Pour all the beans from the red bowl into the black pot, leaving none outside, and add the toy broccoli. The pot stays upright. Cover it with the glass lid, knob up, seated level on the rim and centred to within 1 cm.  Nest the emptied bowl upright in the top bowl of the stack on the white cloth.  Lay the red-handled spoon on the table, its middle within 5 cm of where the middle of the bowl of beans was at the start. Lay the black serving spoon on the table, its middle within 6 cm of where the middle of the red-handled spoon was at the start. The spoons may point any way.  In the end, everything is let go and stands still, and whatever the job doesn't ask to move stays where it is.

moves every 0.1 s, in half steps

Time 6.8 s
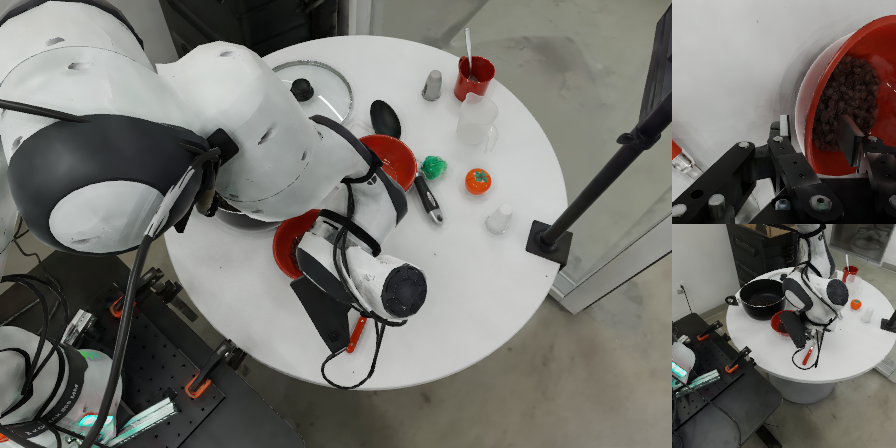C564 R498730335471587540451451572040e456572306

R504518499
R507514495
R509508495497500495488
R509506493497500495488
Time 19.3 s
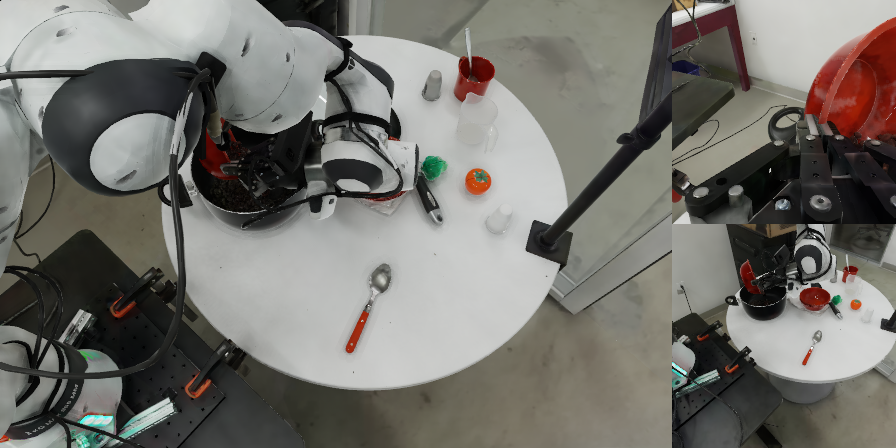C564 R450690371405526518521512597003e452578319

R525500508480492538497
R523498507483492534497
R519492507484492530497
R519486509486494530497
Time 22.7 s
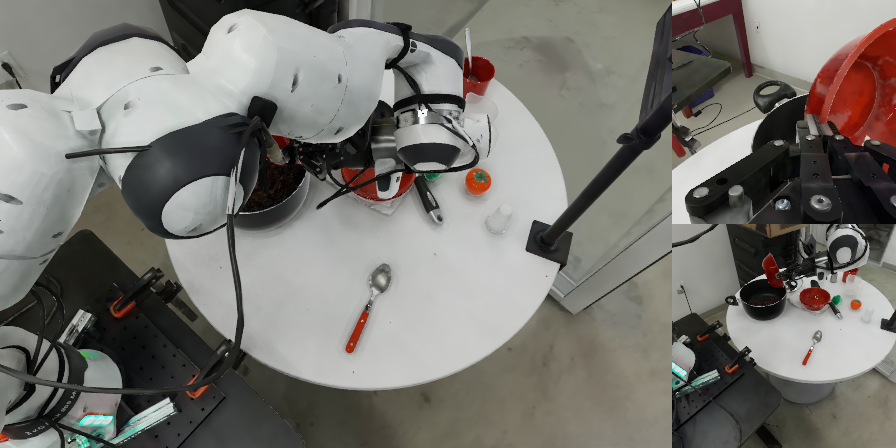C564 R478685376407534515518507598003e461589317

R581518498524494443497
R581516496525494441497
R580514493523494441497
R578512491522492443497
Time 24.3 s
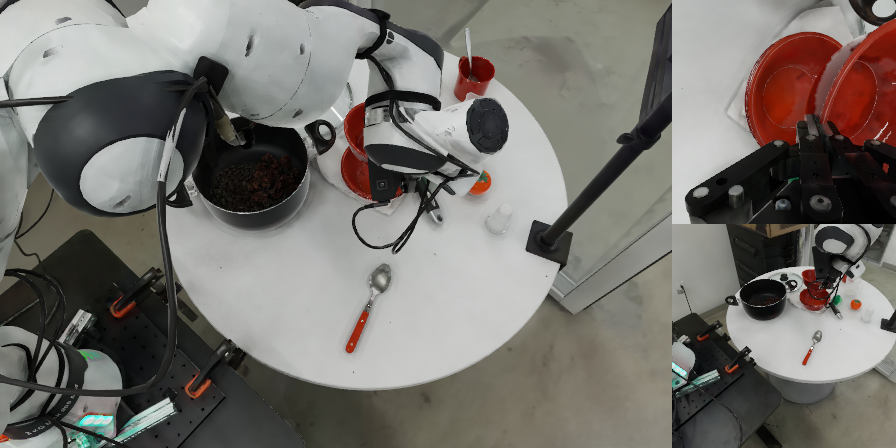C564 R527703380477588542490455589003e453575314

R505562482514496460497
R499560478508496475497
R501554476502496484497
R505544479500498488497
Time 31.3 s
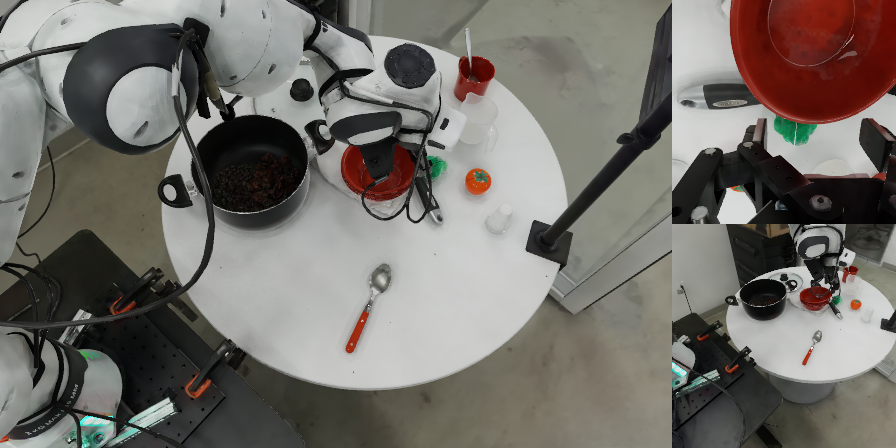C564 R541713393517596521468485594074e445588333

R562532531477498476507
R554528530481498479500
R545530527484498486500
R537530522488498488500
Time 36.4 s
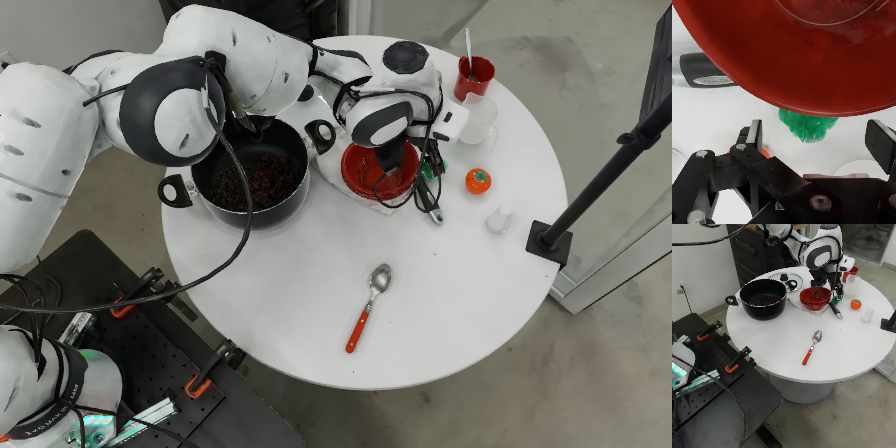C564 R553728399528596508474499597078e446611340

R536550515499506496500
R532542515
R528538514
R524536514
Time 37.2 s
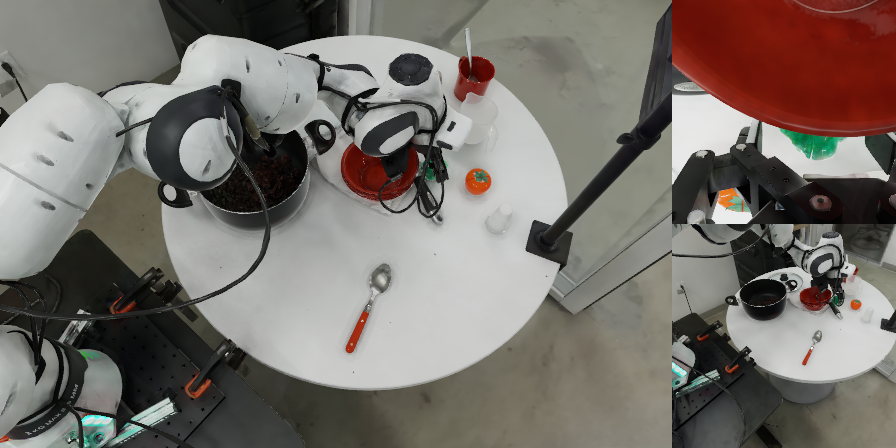C564 R556735400529595508476499597078e449621339

R517524509
R515520508498500498493
R513516508498500498493
R513516506498500498495
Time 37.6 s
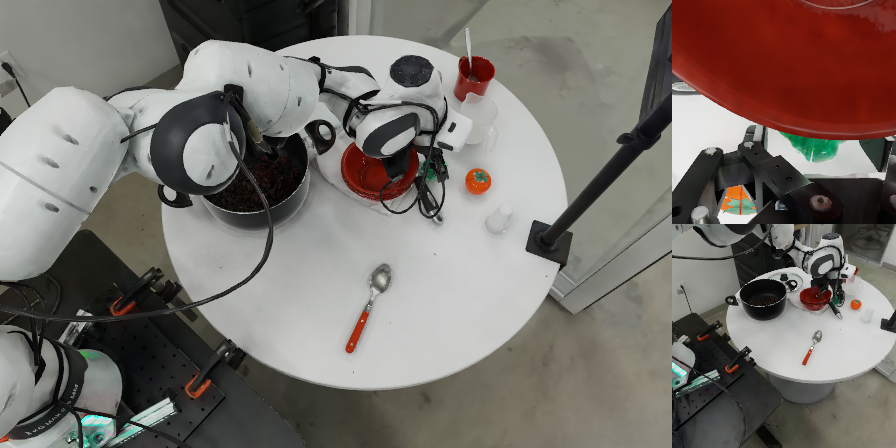C564 R557736401529595508476499597071e450623338

R511514506
R511512508
R510504514
R507494519
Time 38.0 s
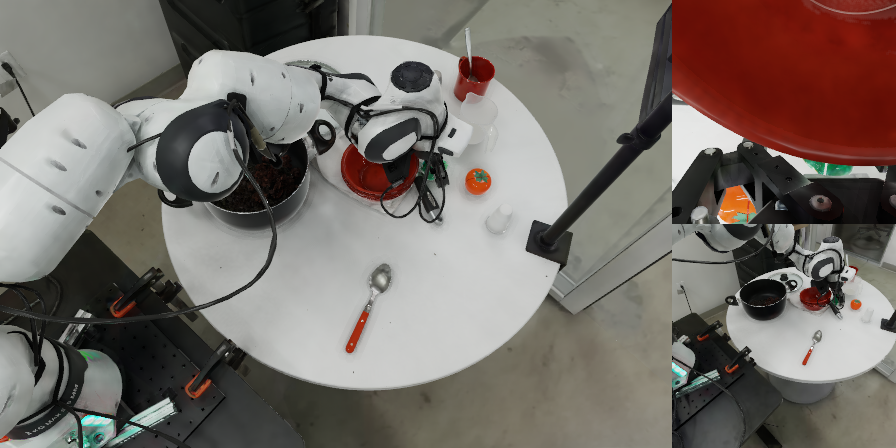C564 R558739399529595507477501597071e450626338

R505488519
R504486513
R501490504
R500496498500500500492
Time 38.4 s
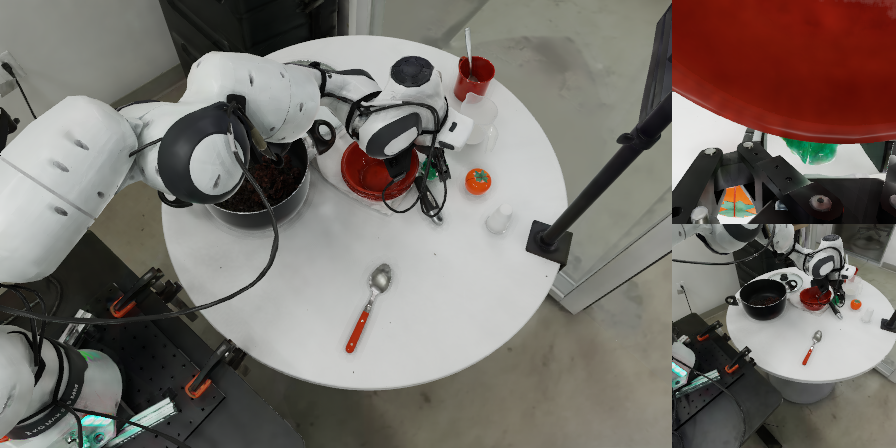C564 R559738402530595508476500597071e450628337

R499500496500500502492
R497500495500500502494
R496500497
hold
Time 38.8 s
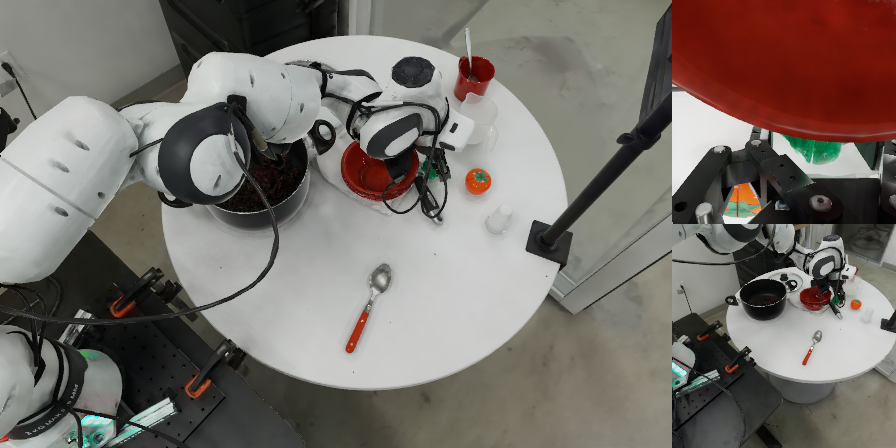C564 R559738401530595507476500597064e450628337

hold
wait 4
R496500499500500500460
R498500500500500500460
R498498500500500500460
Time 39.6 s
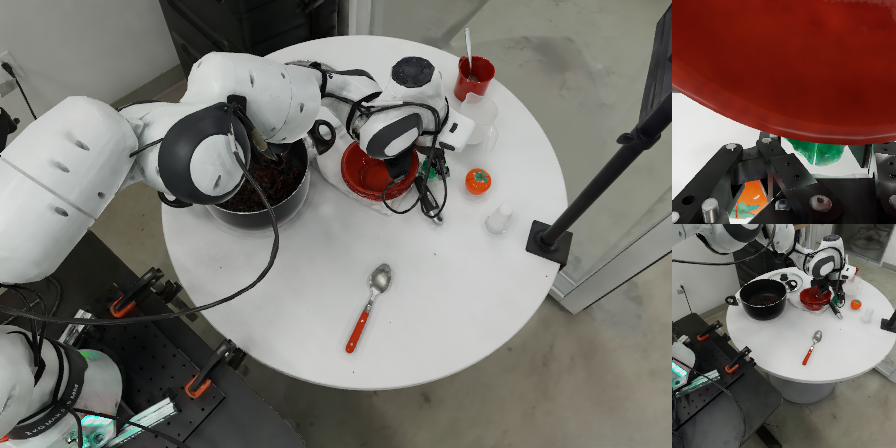C564 R559738402530595507476500597051e450628337

R498498500500500500460
R498500498500500500460
R498500498500500500460
R498500498500500500460
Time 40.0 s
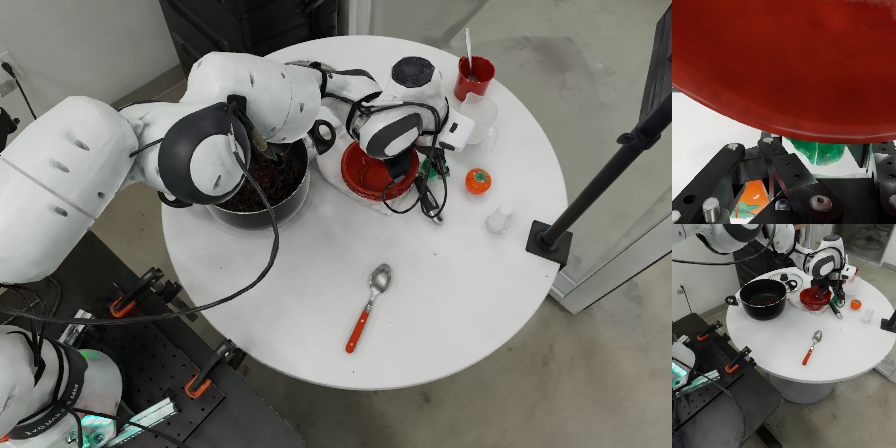C564 R559738402530595507476500597050e450628337

hold
hold
hold
hold
hold
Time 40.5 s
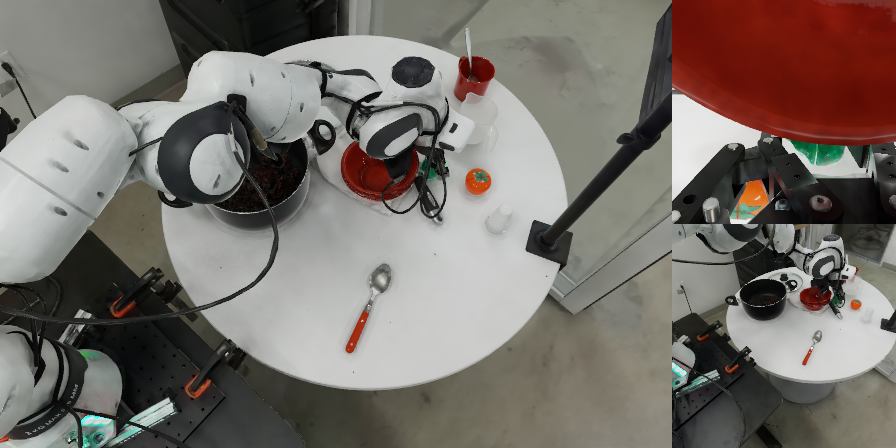C564 R558738401529595507476500597050e450627337

hold
hold
hold
R502470502
R502442502
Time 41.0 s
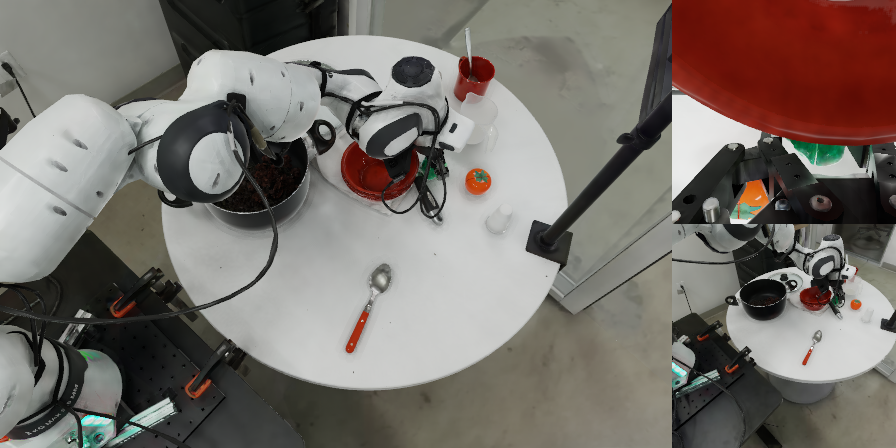C564 R558737401529595507476500597050e450625338

R500400502500496502490
R498366500497492504490
R477348495495490507490
R453344487492488511490
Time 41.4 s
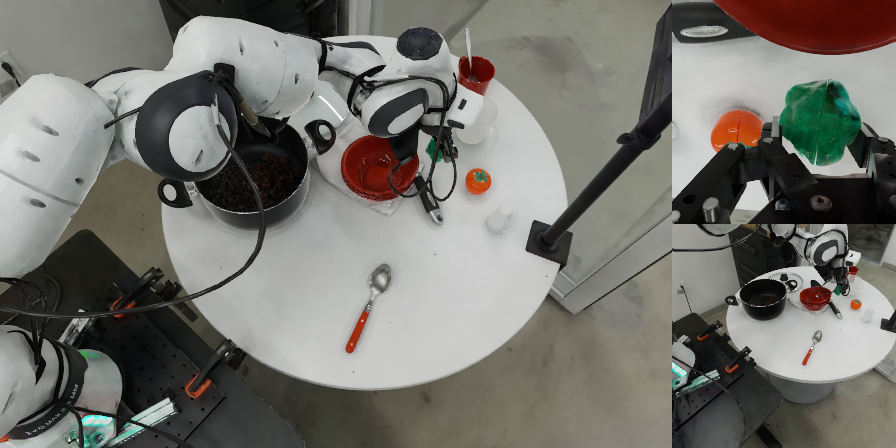C564 R559720403530595509472500596050e448613339

R426376479492488513490
R407408474492488513490
R397434469492490513490
R421462470493494509490
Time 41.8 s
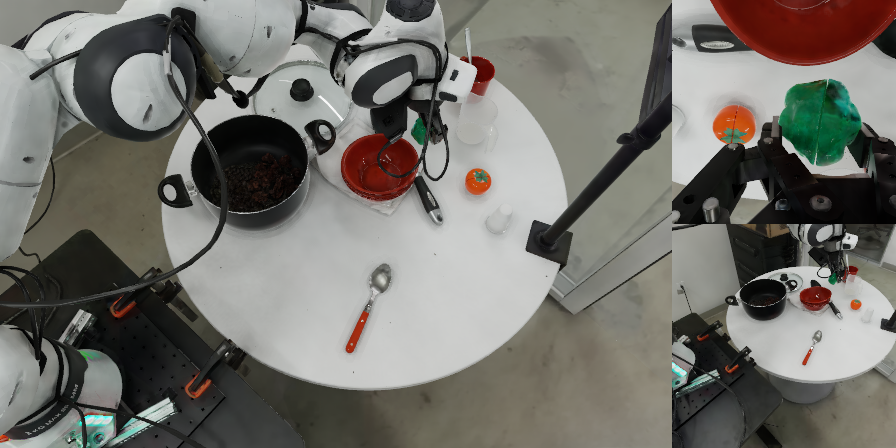C564 R547706403524597508466500594050e441596339

R423474471495494507490
R425480471495494505490
R419482472495492505490
R442480480498494502490
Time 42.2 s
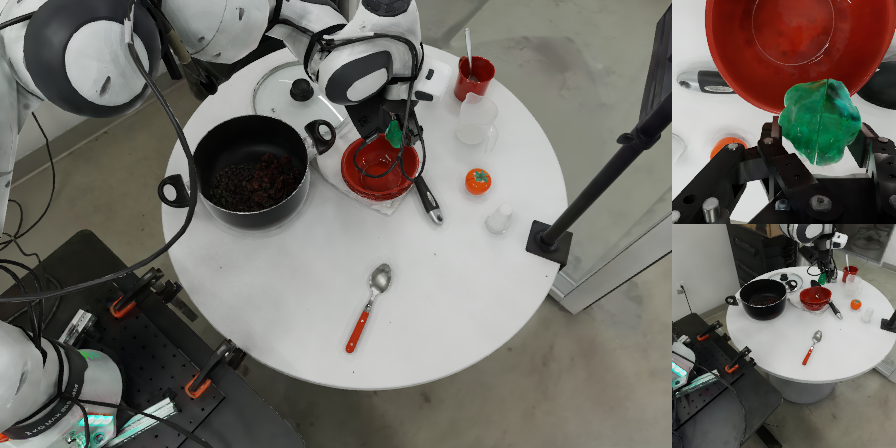C564 R534706400519598506462502592050e435587339

R440478483500494502490
R438478483500494502490
R428478483500494502490
R447478488
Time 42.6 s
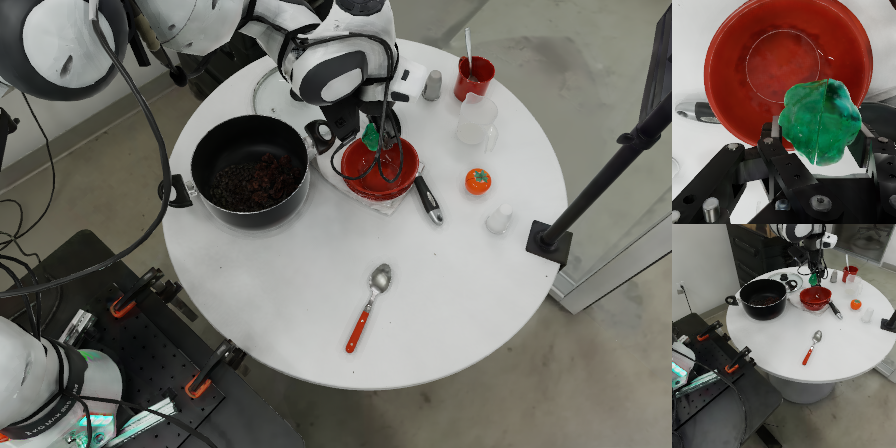C564 R522705398516599505458502591050e430580338

R443478490500494500490
R441478489500494500490
R431478486500492502490
R453478491
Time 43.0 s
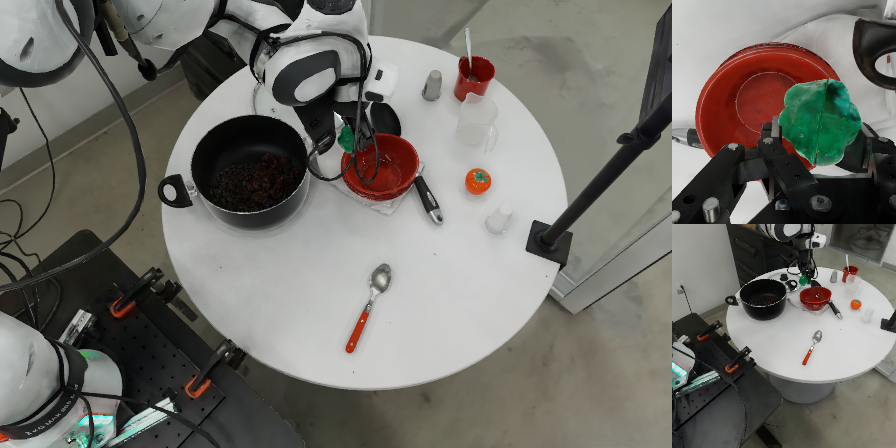C564 R509705397513599504454503589050e424574337

R449476491502496500490
R447476490502496500490
R437478491502494502490
R454478495
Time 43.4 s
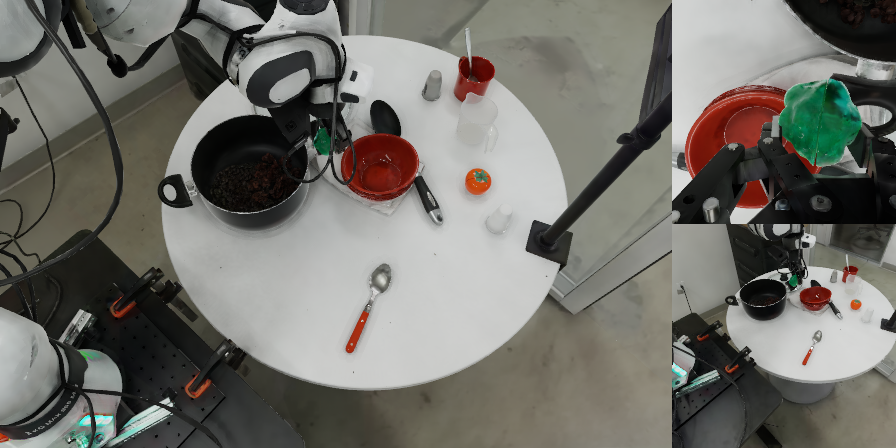C564 R497705395510599503450503587050e420569334

R452476495502496500490
R450476495502496500490
R440476493502494500490
R460476498
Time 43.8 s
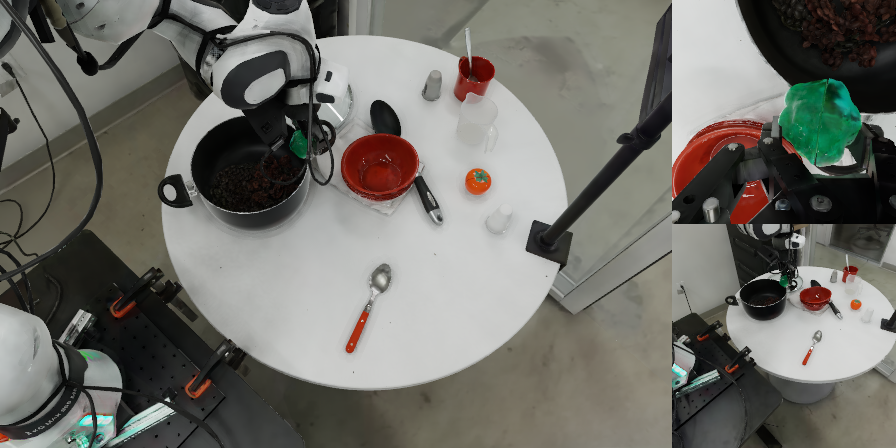C564 R486704394507600502445502584050e415565332

R456476500504498499490
R452476499504498501490
R442478498502498500490
R459478502
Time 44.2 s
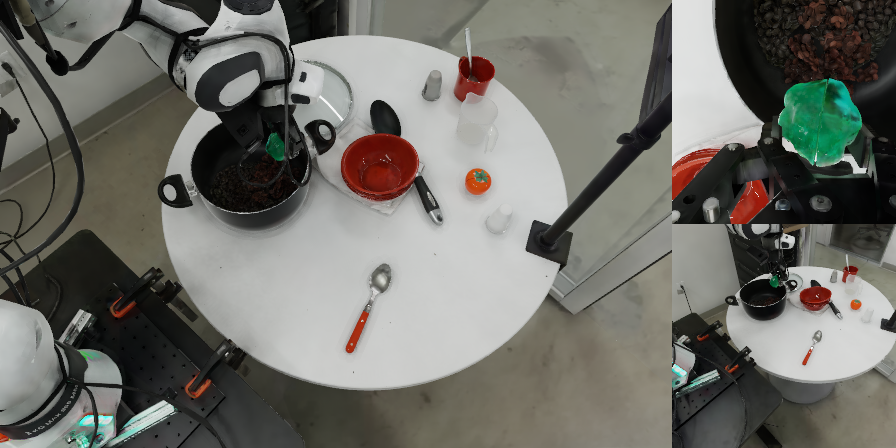C564 R474704392504600501441502581050e412561329

R457486504502502500490
R455494504502502500490
R447500502502502500490
R467498505
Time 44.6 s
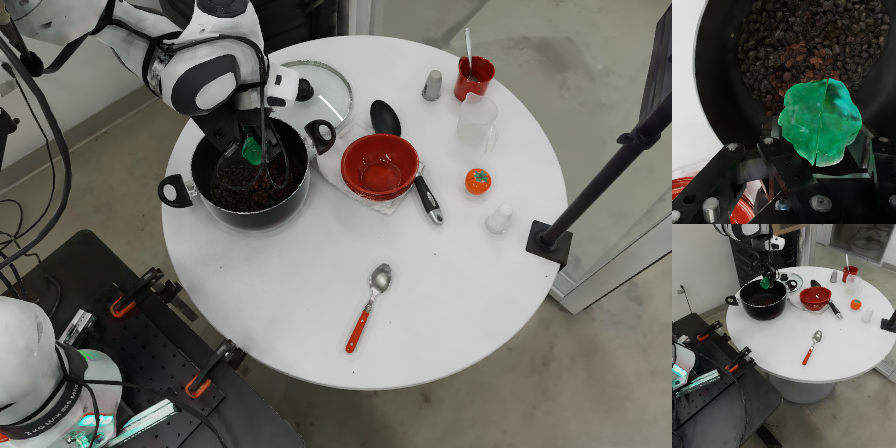C564 R462705390501600499437501578050e409559327

R475516508504504499490
R482534512504502501490
R482554512504502501490
R498544516
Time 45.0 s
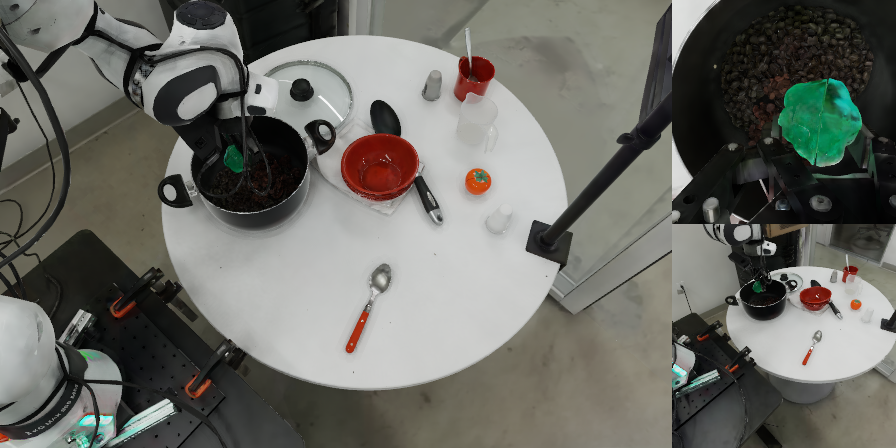C564 R453710389499600498434501576050e407559328

R516560518504504499490
R529566522504506499490
R537570524504506499490
R541568526505506497490
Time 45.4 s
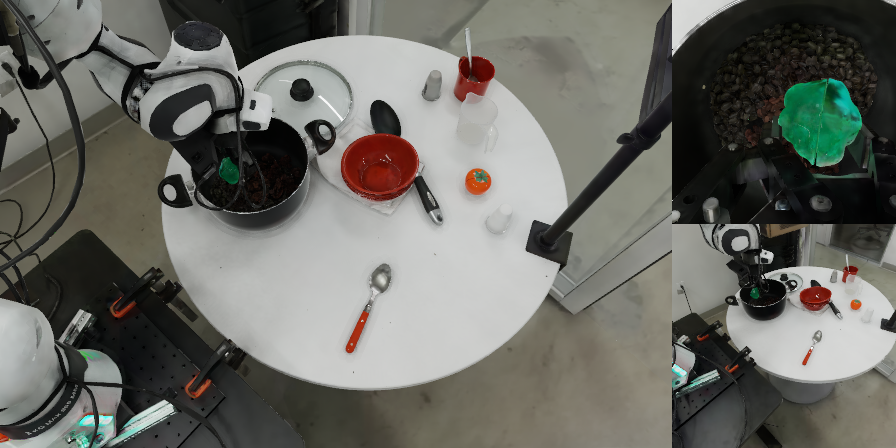C564 R450718387498600498433501575050e409563331

R544556533505508497490
R543548537505508497490
R543542539507508497490
R543536539507508497490
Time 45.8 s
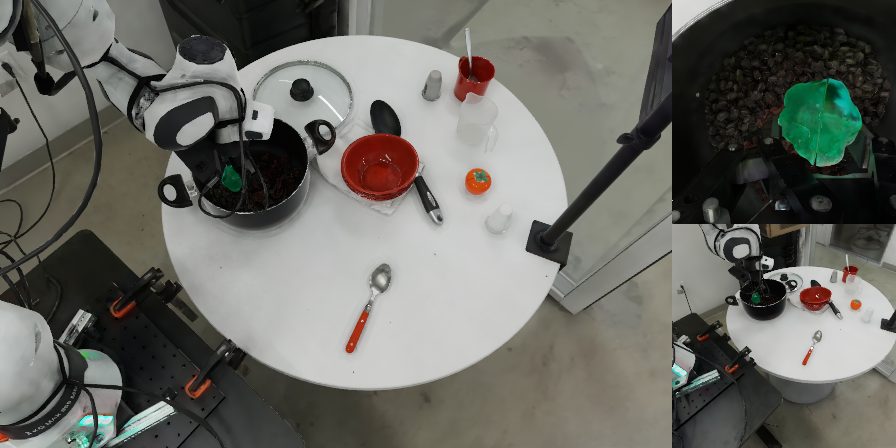C564 R450724386499600497433501574050e410567335

R543534537507508497490
R543532537507508497490
R543532537507508497490
R543532535507508497490
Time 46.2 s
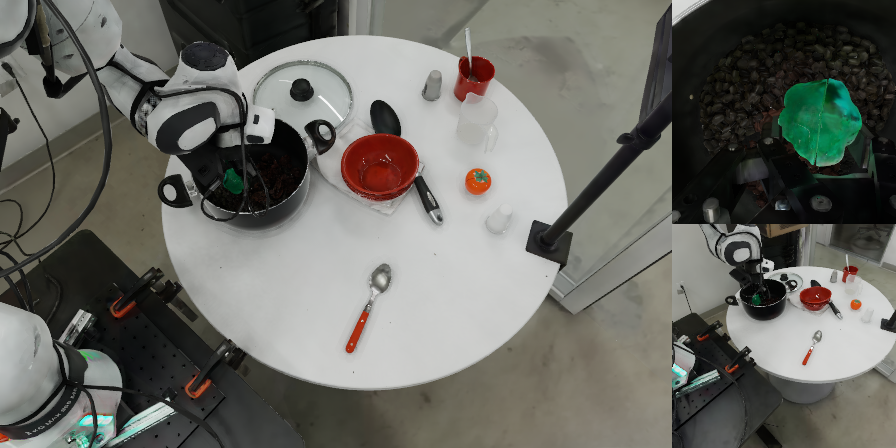C564 R450728387499600498433501574050e411569337

R542528534505508497490
R542522534505508497490
R542518534507508497490
R542514534507510497490
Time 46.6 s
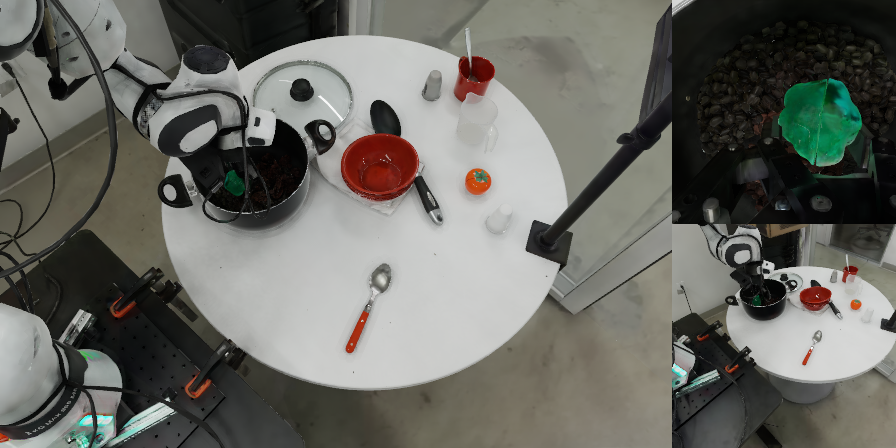C564 R451729387499600498433501574050e412571338

R542512532507510497490
R538510530504508499490
R529506526
R517502521
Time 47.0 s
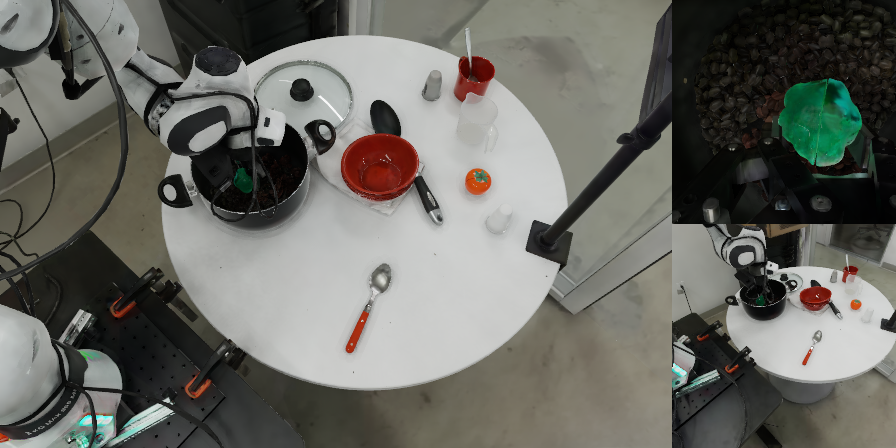C564 R455731390500600500436500577050e413573340

R505498511
R497496504
R494494497
R493494495
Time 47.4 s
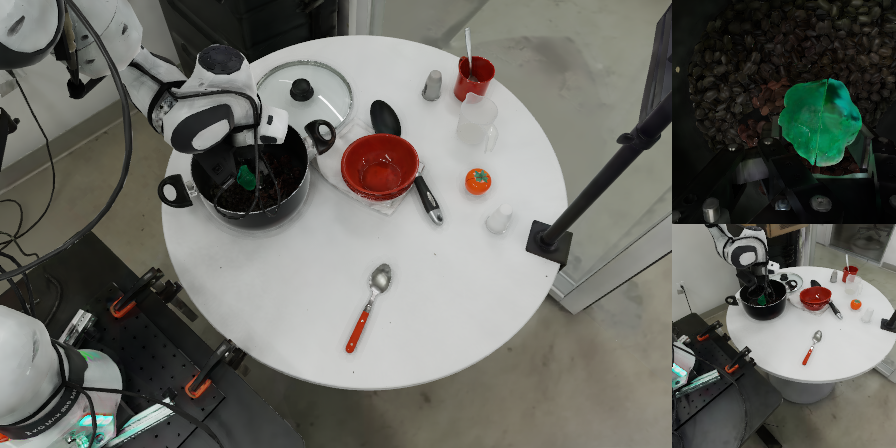C564 R456731392500600500436500577050e414575340

R493496495
R493496495
R495496495
R497494495
R499494496
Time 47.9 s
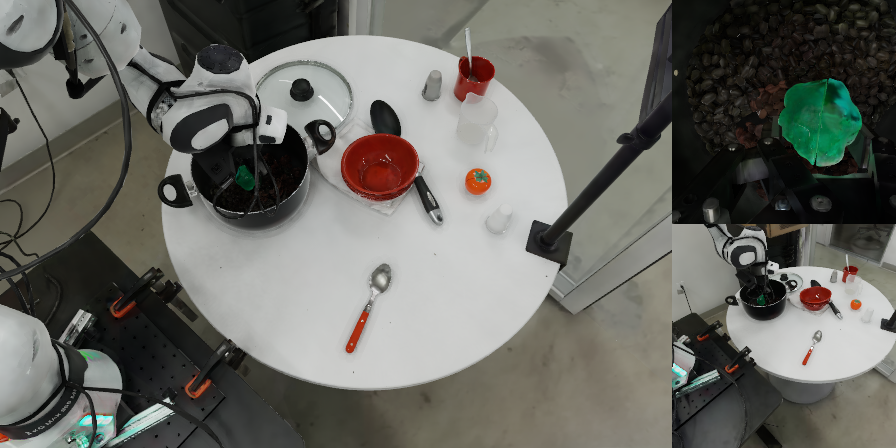C564 R455731392500600500436500577050e414574340

R499494496
R499494496
R498494498
R498494498
R498496498
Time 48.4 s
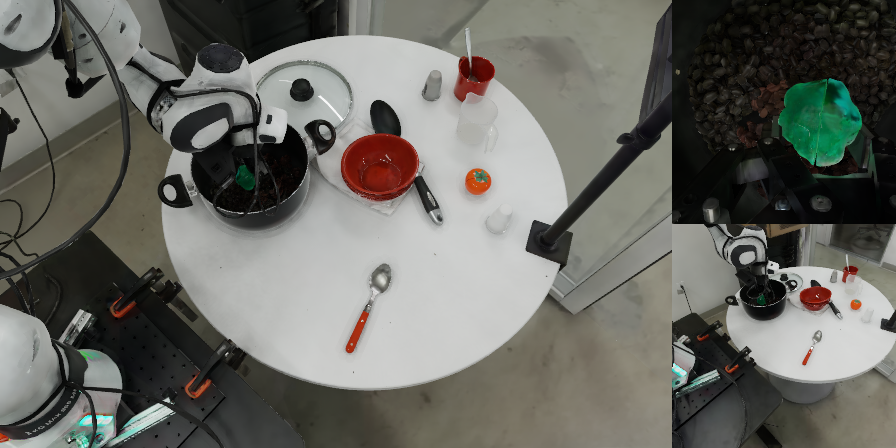C564 R456731392499600500436500577050e413574340

R499496496
R499498496
R499500496
hold
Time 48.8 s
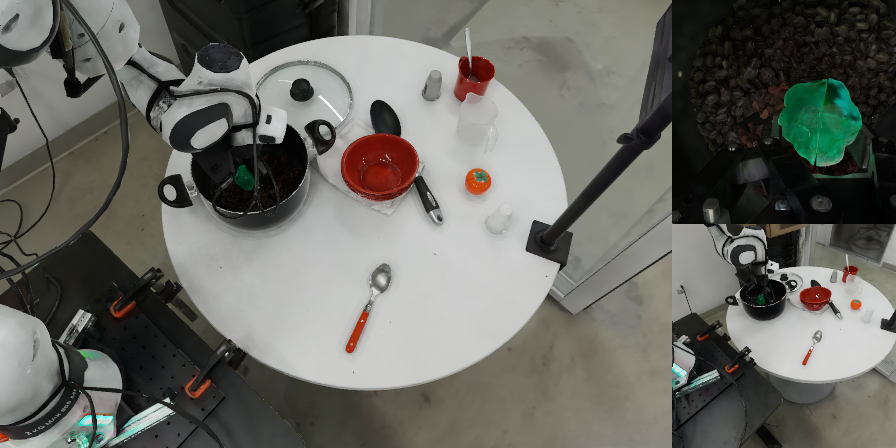C564 R455731391499600500436500577050e413574340

hold
R500500502500500498522
R500500502500500498522
R502500502500500498522
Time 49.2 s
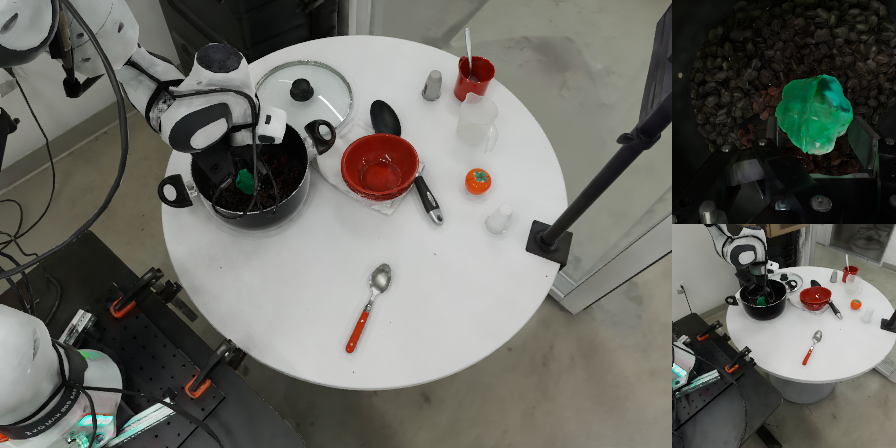C564 R455731391499600499436500577061e413574340

R502500500500500498515
R502502500500500500507
hold
hold
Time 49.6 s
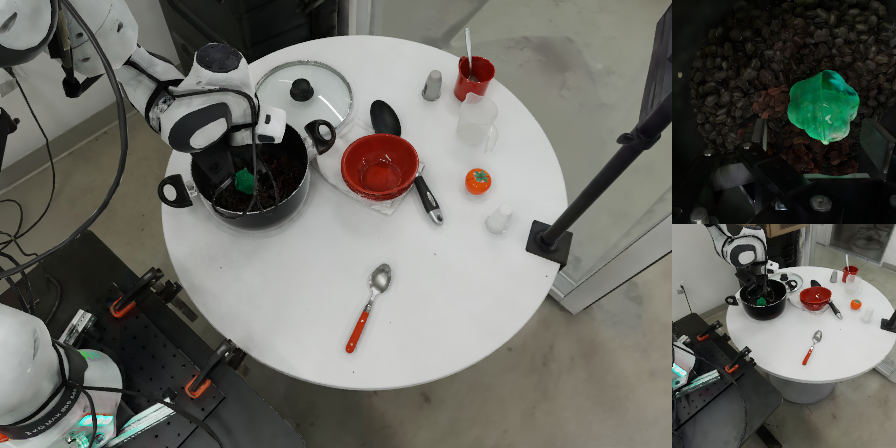C564 R455731391499600499436500577073e413573340

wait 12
R500472502
R500444502502498498500
R506402515505496497500
R507366523505494497500
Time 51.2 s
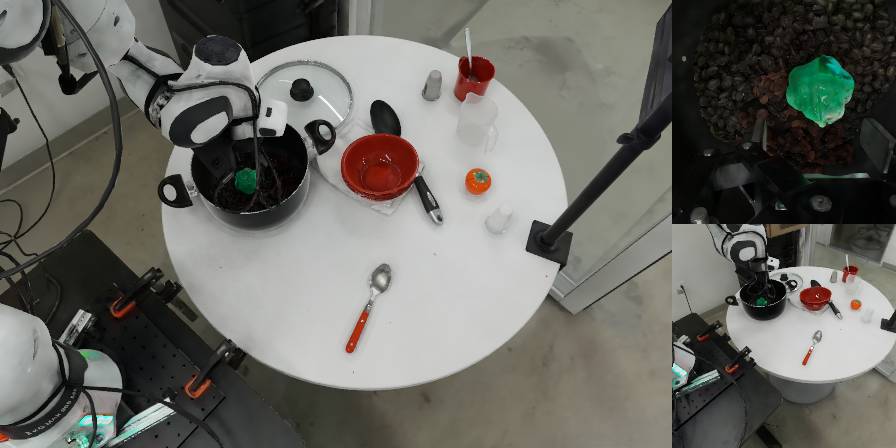C564 R457725393501600501434500575073e412571337

R508372540503492496500
R508392554502492498500
R513420563502494498500
R511456548
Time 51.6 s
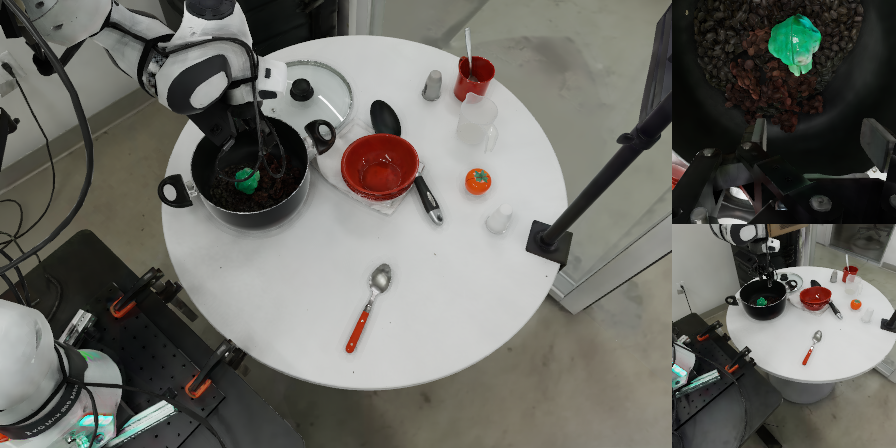C564 R459709401503600505431498572073e410563332

R520480557498496498500
R526496570498496498500
R534504588499494496500
R532510575
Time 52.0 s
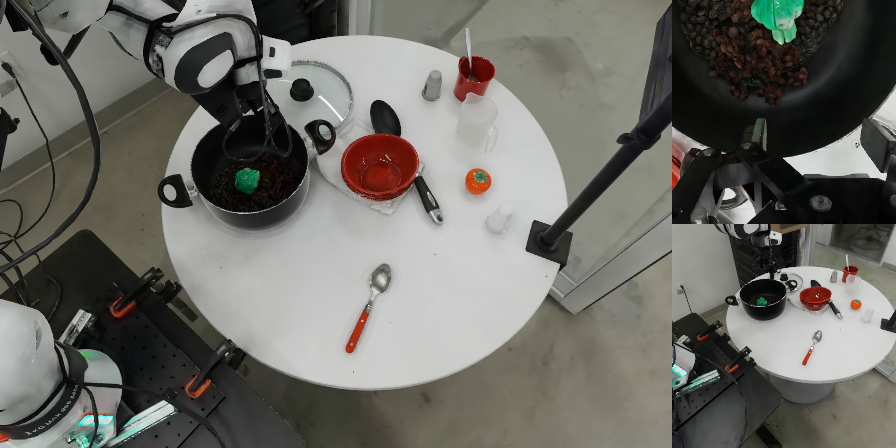C564 R462706410504600507429498570073e410565333

R535518580497496495500
R538522584499496496500
R543522597499494496500
R535520582
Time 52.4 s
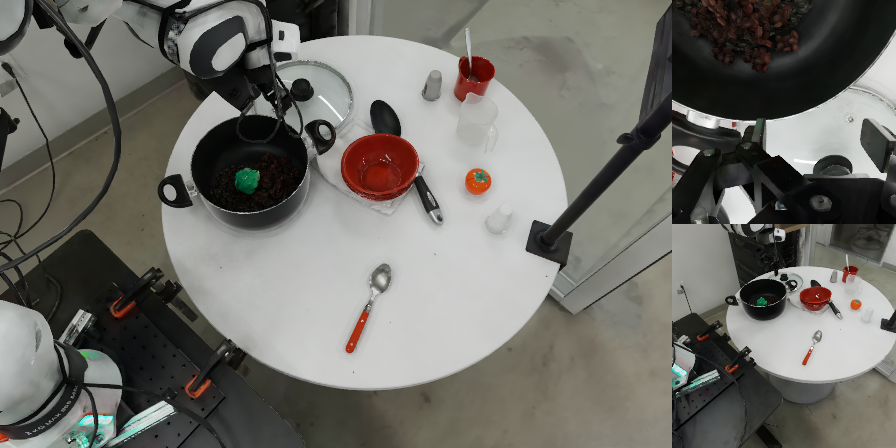C564 R466707420506600508427499569073e411571338

R532522585498494498500
R531522591500494498500
R534522602500494498500
R528520585
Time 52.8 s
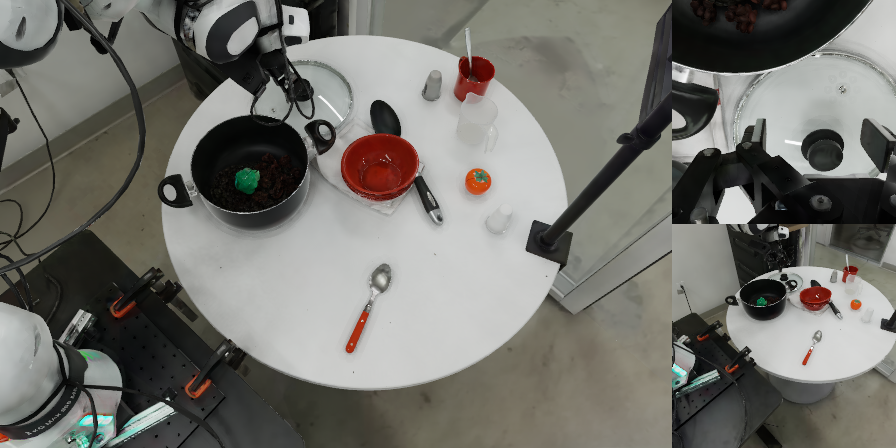C564 R471708431507599509425499567073e414578343

R530524585500494498500
R528526583500494498500
R526526583500494498500
R523524578498494498500
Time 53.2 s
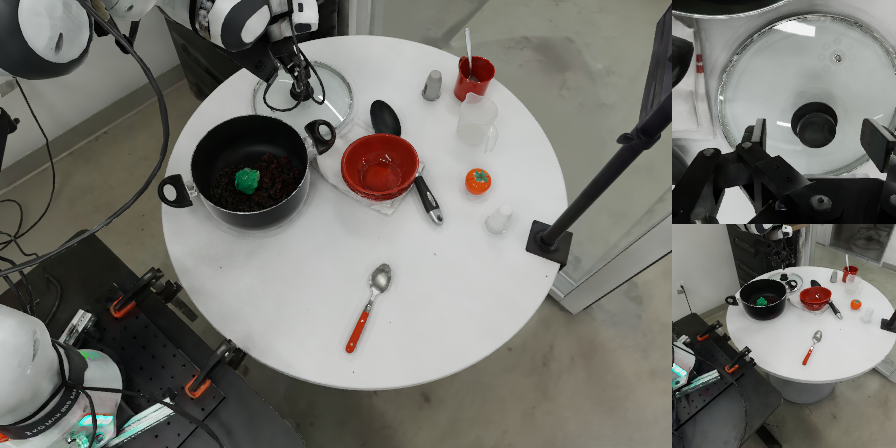C564 R475709441508599511424499565073e416586346

R517522565
R512524554
R509526548
R506526541
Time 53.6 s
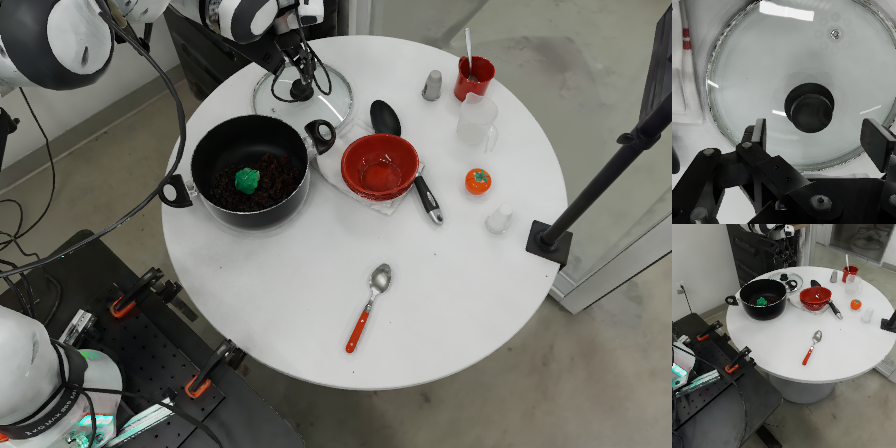C564 R477711447508599511423500564073e418592349

R505524537500498500500
R505524533
R504522531
R502520531
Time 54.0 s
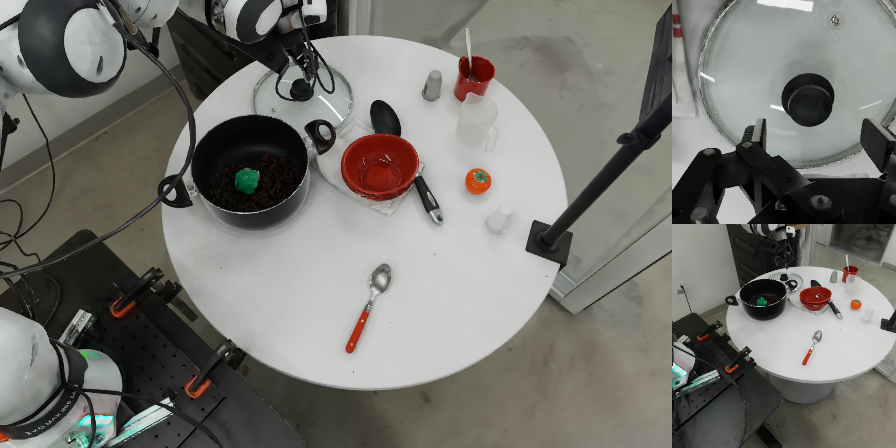C564 R478713449509599512423499563073e419596350

R500518526
R497514522
R495512518
R494510515
